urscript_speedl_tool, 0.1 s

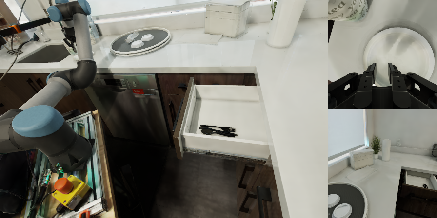R -686 362 1124, -21 98 -4, 96 21 19, 22. Camera 420, -11 67 73, 99 16 0

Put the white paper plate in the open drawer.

speedl(in_tool([-0.033, 0.190, -0.065, 0.81, 0.27, 0.53]), a=5)
rq_move(188)
